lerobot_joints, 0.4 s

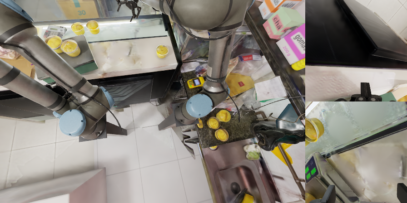R joints -65 -124 -73 -65 125 50, 666 25 201, -12 55 -83, -42 -79 -46, 87. L joints -48 -132 -163 71 105 199, 322 512 19, 32 66 -67, -58 70 41, 0. Camera -113 -3 746, 29 -12 -95, -15 -99 7
{"right_j1.pos": -64.6, "right_j2.pos": -124.0, "right_j3.pos": -72.7, "right_j4.pos": -65.3, "right_j5.pos": 124.6, "right_j6.pos": 50.2, "right_grip.pos": 100, "left_j1.pos": -47.7, "left_j2.pos": -131.6, "left_j3.pos": -162.6, "left_j4.pos": 70.7, "left_j5.pos": 104.8, "left_j6.pos": 199.3, "left_grip.pos": 0}

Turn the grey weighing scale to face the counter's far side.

{"right_j1.pos": -64.6, "right_j2.pos": -124.0, "right_j3.pos": -72.7, "right_j4.pos": -65.3, "right_j5.pos": 124.6, "right_j6.pos": 50.2, "right_grip.pos": 100, "left_j1.pos": -41.7, "left_j2.pos": -130.3, "left_j3.pos": -161.4, "left_j4.pos": 69.5, "left_j5.pos": 97.3, "left_j6.pos": 206.6, "left_grip.pos": 0}
